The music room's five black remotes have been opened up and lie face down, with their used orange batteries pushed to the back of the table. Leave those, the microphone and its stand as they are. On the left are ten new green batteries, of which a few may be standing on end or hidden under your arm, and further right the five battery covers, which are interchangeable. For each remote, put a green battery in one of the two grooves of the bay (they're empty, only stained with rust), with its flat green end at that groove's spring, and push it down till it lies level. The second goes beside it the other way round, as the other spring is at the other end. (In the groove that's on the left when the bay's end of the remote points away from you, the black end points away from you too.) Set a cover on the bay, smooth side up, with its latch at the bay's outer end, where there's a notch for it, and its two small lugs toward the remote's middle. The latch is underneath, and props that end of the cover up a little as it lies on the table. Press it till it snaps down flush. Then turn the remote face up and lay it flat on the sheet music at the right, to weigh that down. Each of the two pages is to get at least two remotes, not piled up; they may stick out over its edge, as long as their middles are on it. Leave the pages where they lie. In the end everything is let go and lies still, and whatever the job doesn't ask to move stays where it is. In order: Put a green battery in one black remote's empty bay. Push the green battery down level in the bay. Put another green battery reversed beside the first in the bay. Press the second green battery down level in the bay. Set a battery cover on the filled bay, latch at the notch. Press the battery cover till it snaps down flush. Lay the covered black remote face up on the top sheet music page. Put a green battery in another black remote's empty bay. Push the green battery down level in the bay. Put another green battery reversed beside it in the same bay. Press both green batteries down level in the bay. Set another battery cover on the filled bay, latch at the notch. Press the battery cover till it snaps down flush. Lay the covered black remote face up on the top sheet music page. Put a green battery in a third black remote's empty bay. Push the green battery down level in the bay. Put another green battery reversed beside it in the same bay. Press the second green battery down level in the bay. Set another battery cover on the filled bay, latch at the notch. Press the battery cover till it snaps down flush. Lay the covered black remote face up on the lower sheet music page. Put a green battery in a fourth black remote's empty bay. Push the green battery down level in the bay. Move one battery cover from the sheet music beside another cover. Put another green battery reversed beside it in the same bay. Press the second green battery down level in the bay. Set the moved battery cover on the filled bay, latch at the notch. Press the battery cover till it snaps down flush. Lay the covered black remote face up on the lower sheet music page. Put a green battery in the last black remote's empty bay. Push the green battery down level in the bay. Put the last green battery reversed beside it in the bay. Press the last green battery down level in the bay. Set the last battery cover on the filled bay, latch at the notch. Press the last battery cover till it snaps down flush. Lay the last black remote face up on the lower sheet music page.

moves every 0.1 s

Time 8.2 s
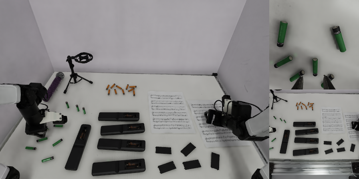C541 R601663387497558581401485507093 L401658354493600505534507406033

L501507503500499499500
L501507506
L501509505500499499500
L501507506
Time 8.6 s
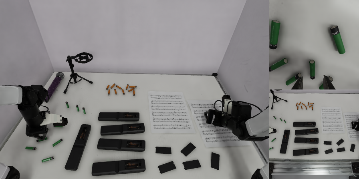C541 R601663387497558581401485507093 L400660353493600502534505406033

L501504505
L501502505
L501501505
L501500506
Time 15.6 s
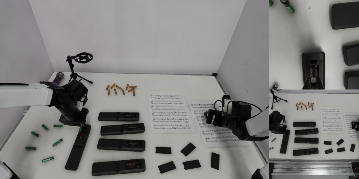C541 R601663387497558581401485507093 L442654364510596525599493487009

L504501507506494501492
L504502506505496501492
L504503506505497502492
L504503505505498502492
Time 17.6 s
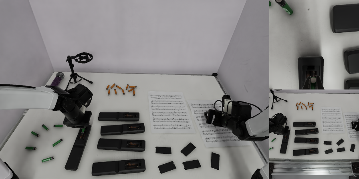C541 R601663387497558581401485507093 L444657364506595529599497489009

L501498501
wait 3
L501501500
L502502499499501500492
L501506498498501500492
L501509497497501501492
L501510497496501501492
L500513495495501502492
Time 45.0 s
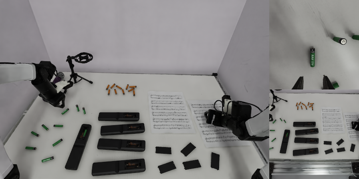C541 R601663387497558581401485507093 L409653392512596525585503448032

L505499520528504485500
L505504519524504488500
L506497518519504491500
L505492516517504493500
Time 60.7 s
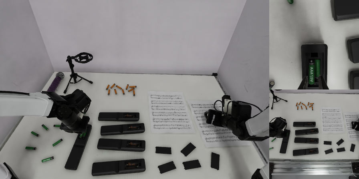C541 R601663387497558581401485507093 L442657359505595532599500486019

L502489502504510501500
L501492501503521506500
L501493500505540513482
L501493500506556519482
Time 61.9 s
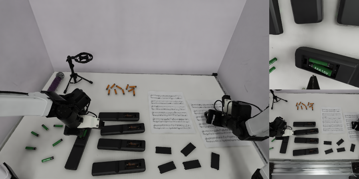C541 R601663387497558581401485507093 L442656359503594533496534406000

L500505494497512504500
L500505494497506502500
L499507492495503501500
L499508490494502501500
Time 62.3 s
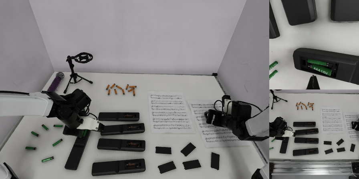C541 R601663387497558581401485507093 L442657359503594533489533406000

L499509489493501501500
L499509487492501500500
L500508488493501500500
L500506488493501499500
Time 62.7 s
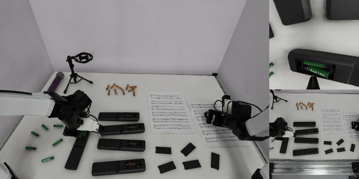C541 R601663387497558581401485507093 L441659358501595530488530405000

L501505489494501499500
L501504489494501499500
L501504490495501499500
L500504490495501499500
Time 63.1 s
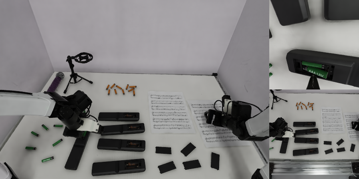C541 R601663387497558581401485507093 L441659358502596529488529405000

L500503491495501499500
L500503491496501499500
L500503493497501500500
L500502496
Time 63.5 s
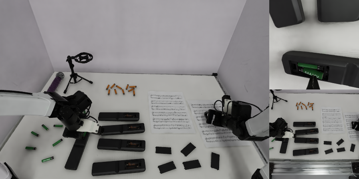C541 R601663387497558581401485507093 L441660356503596526487526404000

L499501498
L499501499
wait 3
L499502500
L499504500499499501500
L498507500
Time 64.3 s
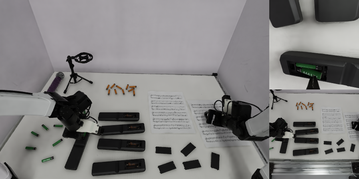C541 R601663387497558581401485507093 L441660356502597525487525404000

L498510500498499502500
L499510501
L499509501499500502500
L499509501
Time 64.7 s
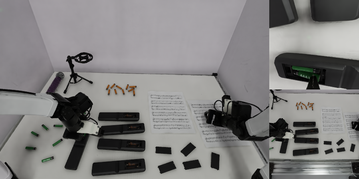C541 R601663387497558581401485507093 L441662355501597523487523404000

L499510501
L499509501
L499505502
L499505502
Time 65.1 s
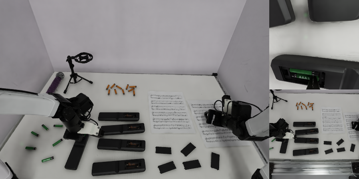C541 R601663387497558581401485507093 L441663355500597522486522403000

L499505502
L500505501
L500505501
L500505501
L499505502
L499505502
L499504502
L499505501
L500505501
L500504501
L501496504503499499500
L503487506506499497500
L505475508509499494500
L506464511512499491500
L507452512513499491500
L508447512512498491500
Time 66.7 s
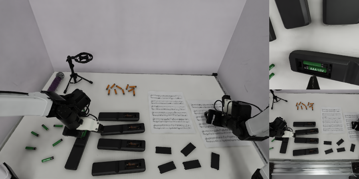C541 R601663387497558581401485507093 L443656357506595530488531406000

L515466505505497494500
L522483500499496495500
L532494492496496495540
L540498486494496494540
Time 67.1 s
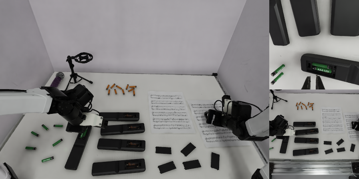C541 R601663387497558581401485507093 L449652358509595531490532406025

L546494485494495491535
L537489490496494491507
L537489491496494490500
L539490489496494490500
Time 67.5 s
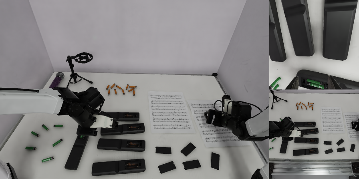C541 R601663387497558581401485507093 L460652355514595528493529404046

L547491486495495490500
L541491489496496491500
L542490490496496490500
L542489490496495490500
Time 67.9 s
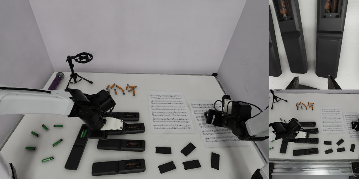C541 R601663387497558581401485507093 L470653351518595524496525403046

L550488488496496488500
L543488490497496489500
L544488490496496489500
L546487491496495488500
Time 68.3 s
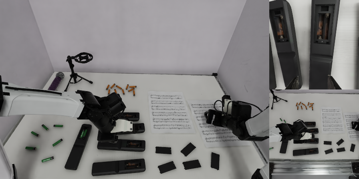C541 R601663387497558581401485507093 L481653348523595520499521402046

L554487489496496487500
L545487489497496489500
L545487489497496489500
L547486490497496488500
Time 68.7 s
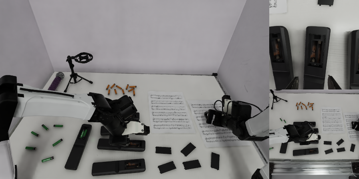C541 R601663387497558581401485507093 L493653344529594518502518402046

L554485489496496487500
L545487489497497488500
L546486489496497488500
L547485488496497488500
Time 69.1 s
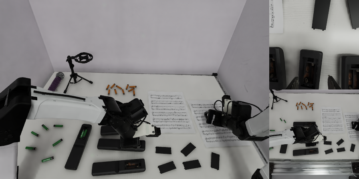C541 R601663387497558581401485507093 L504654341534593515504515401046

L555484488496497486500
L546485488497497488500
L545485487496497488500
L547484487496496488500
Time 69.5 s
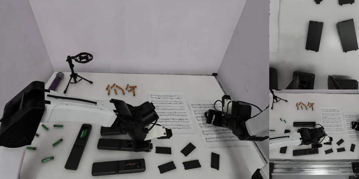C541 R601663387497558581401485507093 L515654338540591513506512401046

L555482487496496486500
L545484488497497488500
L545484487497497488500
L546483487496497488500
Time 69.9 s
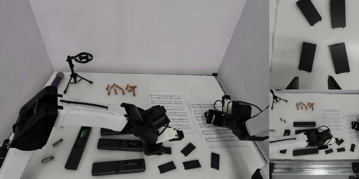C541 R601663387497558581401485507093 L527654335545588512509509401046

L555481486496496486500
L545482487497497487500
L544486485496497488500
L545488486496497487500
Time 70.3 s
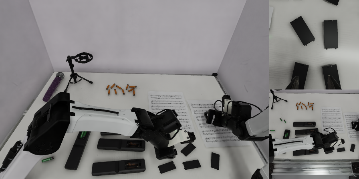C541 R601663387497558581401485507093 L538655332551586511511506401046

L555488487496497485500
L546489487497497487500
L542491486497498488500
L537490487497498489500
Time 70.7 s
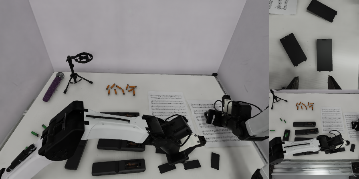C541 R601663387497558581401485507093 L549659329556583510513503401046

L538488490498498488500
L535489490498498489500
L530489490499499490500
L527486491499499490500
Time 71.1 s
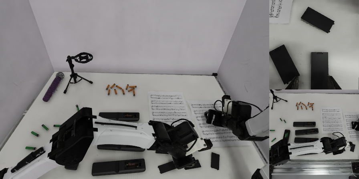C541 R601663387497558581401485507093 L555662327559581509514501401046

L522483493499499491500
L519482495499499492500
L517484495500499493500
L515487494500500494500
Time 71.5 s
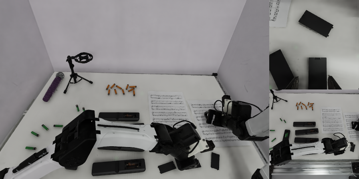C541 R601663387497558581401485507093 L558663327560580509514501401046

L514490493500500494500
L514491493500500495500
L514487494500500494500
L514484495500500494500
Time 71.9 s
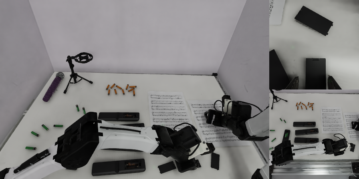C541 R601663387497558581401485507093 L558666326559580509513501401046

L512481496500500494500
L512480496500500493500
L512481496500500494500
L512481496500500494500
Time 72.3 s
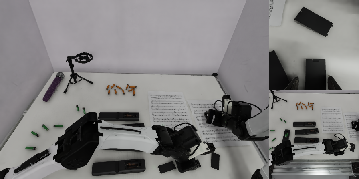C541 R601663387497558581401485507093 L559665326560580509513501401046

L511482496500500494500
L508486496500500495500
L504492498
L501494500
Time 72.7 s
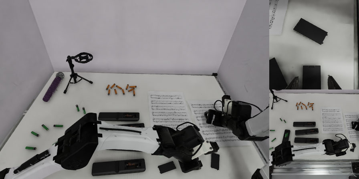C541 R601663387497558581401485507093 L561662325563577509513501401046

L500496501
L499496501
L499497501
L498497501
L498497501
L498497501
L498498501
L498498501
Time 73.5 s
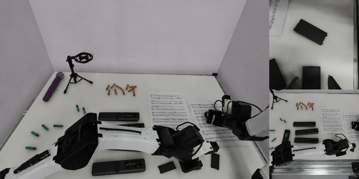C541 R601663387497558581401485507093 L561662325563577509513500401046

L499497500
L500495501
L500495501
L500496501
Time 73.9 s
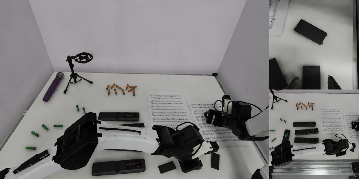C541 R601663387497558581401485507093 L561661325564577509513500401046

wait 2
L499503500
L499503500
L498504502501500502500
L496505503503501503500
L496509503503501503500
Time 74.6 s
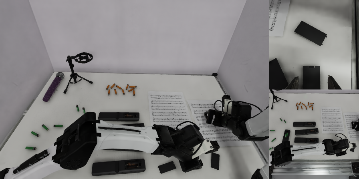C541 R601663387497558581401485507093 L561661325564576509513500401046

L497512502503501503500
L497514502502501504500
L497516502502501504500
L497519503502500504500
L497522502502500504500
L497522502502500504500
L497523502502500504500
L497524503502500504500
L497524503502500504500
L497524503502500504500
L497524502502500504500
L497524502502500505500
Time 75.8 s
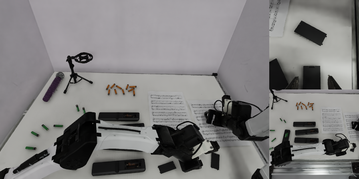C541 R601663387497558581401485507093 L561661325564576509513501401046

L497524502501500504500
L497522502501500504500
L498512501
hold
